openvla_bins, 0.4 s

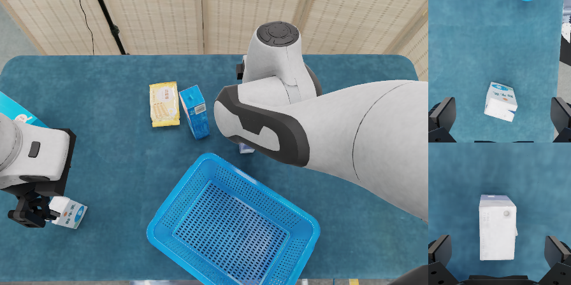R 103 -50 777, 0 39 92, 100 -9 4, 85. L -281 85 530, -1 41 91, -1 91 -41, 85. Camera 824, 0 -39 -92

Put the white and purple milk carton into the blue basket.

128 128 128 128 128 128 254 128 128 128 128 128 128 255
